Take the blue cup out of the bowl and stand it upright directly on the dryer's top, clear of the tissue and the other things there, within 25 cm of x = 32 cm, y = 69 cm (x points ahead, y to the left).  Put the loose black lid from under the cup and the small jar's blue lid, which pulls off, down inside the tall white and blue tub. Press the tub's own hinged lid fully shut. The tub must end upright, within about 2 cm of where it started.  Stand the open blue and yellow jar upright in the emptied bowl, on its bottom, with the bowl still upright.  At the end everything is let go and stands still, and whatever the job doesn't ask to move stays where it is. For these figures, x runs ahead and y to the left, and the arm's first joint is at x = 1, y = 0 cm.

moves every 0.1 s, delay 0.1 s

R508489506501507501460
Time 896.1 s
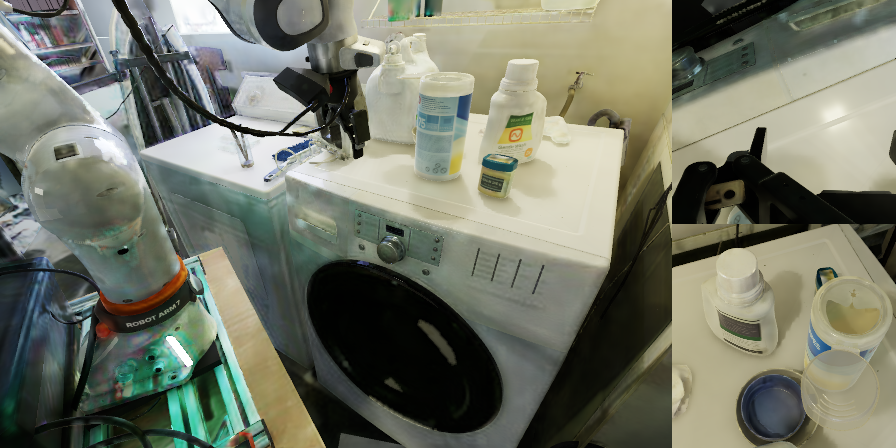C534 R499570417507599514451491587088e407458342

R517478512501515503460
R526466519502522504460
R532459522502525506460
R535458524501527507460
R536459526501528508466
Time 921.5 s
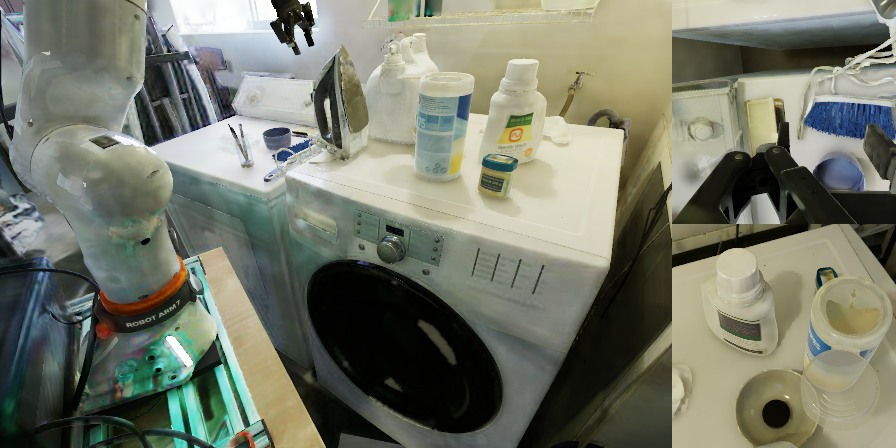C534 R475529517528595510437527427058e437475392

R540466461505497495500
R535473466505497496500
R529479470505496497500
R520486480504496498500
R521488481504496498500
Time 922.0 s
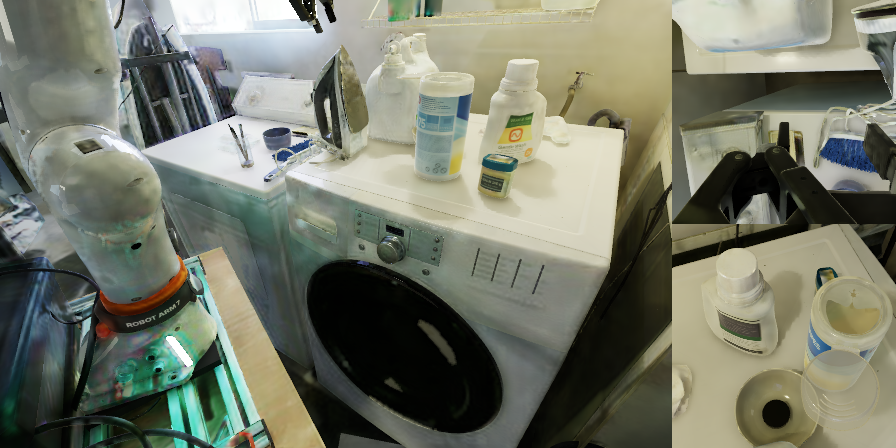C534 R492516503534593516439535428058e434466378

R523489481504496497500
R528488479504496497500
R523490483504497497500
R525492482504497498500
R526495483504496497500
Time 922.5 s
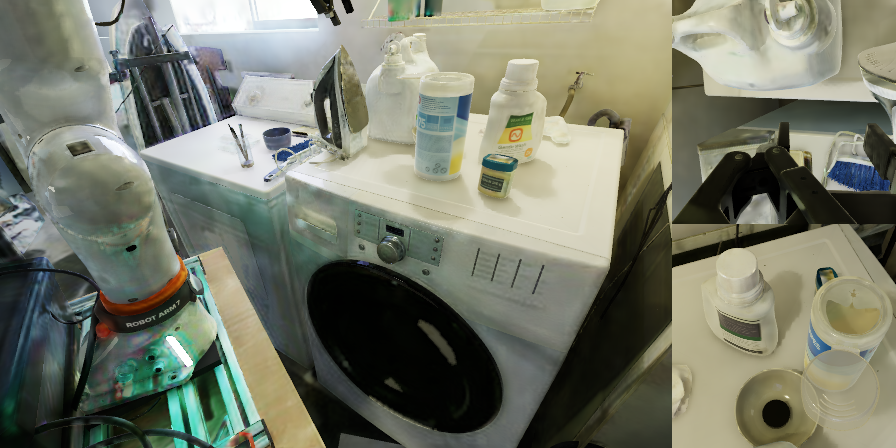C534 R504512494538590520442540429058e432462371

R531496481504496497500
R525498486503496498500
R526501487503496498500
R528504489503495498500
R533506488504495498500
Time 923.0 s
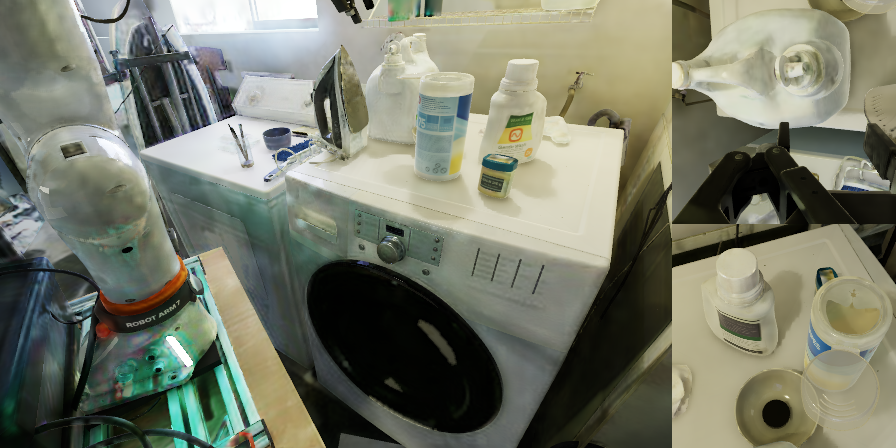C534 R516512486541588523444544430058e430461366

R527505492503496498500
R528508494503496499500
R529510497502496499500
R533513498502495499500
R528512502502496500500
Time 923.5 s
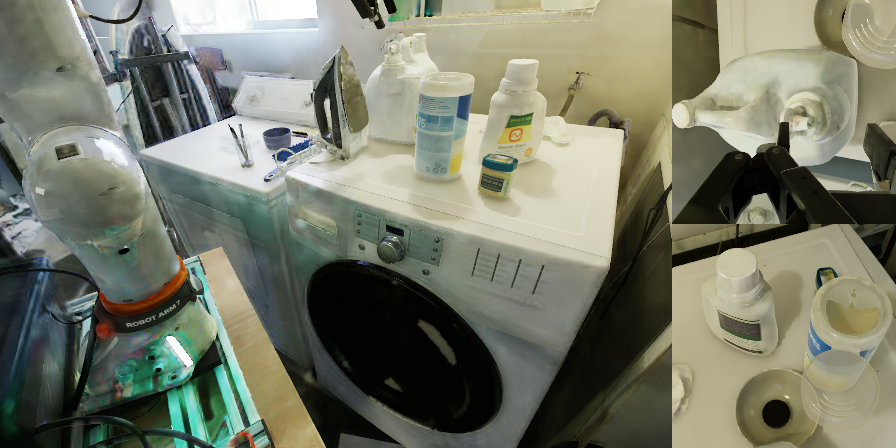C534 R529515478542587526446547430058e432461365

R532515507502495501500
R535518512502495501500
R540521514502495502500
R535517516502496502500
R537518520501496502500
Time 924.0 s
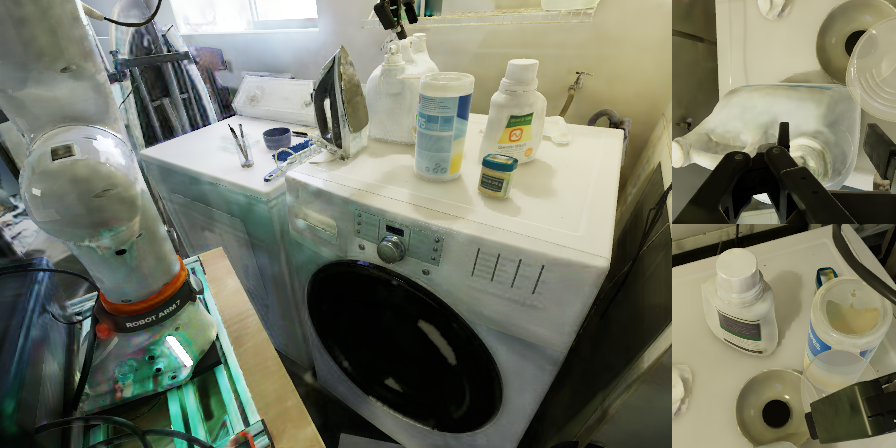C534 R541521474542587527447547430058e436462366

R539518523501496503500
R543521526501495503500
R537518525501496503500
R538521526501496505500
R538523528500496506500
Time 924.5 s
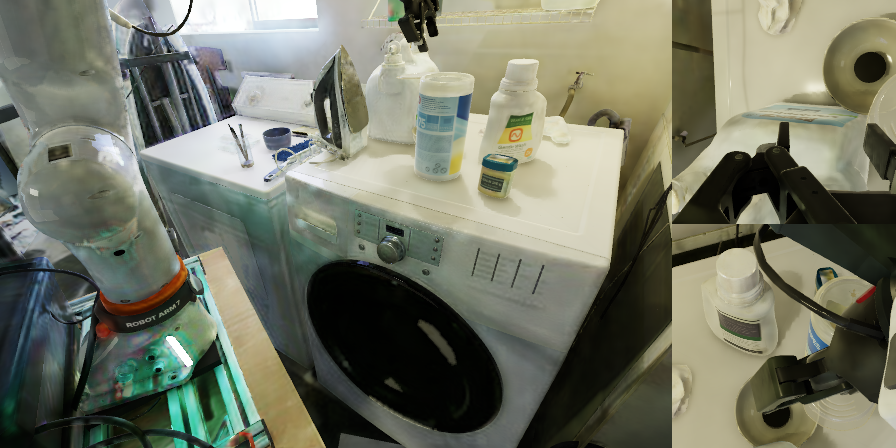C534 R554529474540588526447545429058e446466370

R540526528500496507500
R534523526499497506500
R533527526499497507500
R532531527499497508500
R533535527498497509500
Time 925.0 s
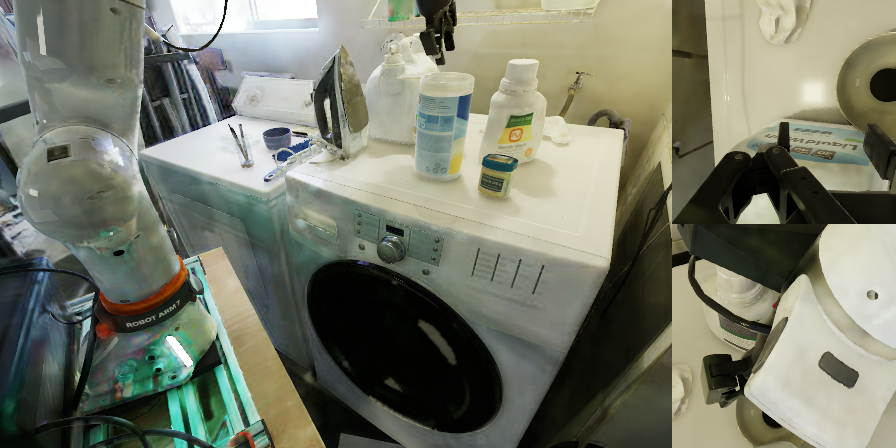C534 R565538478535590525445541427058e457475377

R528530526499498508500
R525535526499498508500
R521539525499498509500
R519544523498498509500
R515536521499498508500
